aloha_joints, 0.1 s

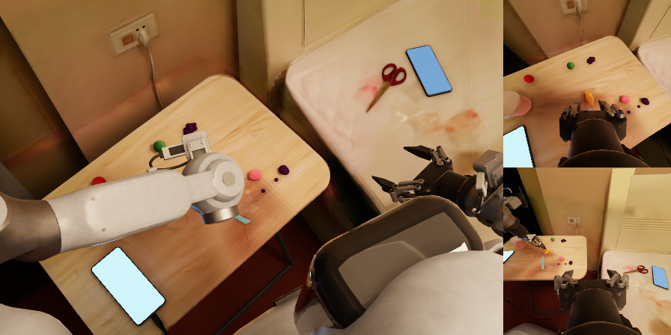R joints -117 73 72 135 23 -31 -38, 298 -340 291, 80 20 -57, 25 -97 1, 90. L joints -25 -71 88 -101 -141 0 -61, 469 -22 184, 42 -8 -91, -18 -98 0, 47. Camera 24 99 1187, 39 -20 -90, -47 -88 0
[-0.438, -1.239, 1.533, -1.769, -2.461, -0.003, -1.066, 0.53, -2.039, 1.267, 1.255, 2.349, 0.409, -0.543, -0.662, 1.00]

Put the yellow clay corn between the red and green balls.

[-0.415, -1.249, 1.542, -1.732, -2.447, 0.004, -1.045, 0.55, -2.039, 1.267, 1.255, 2.349, 0.409, -0.543, -0.662, 1.00]
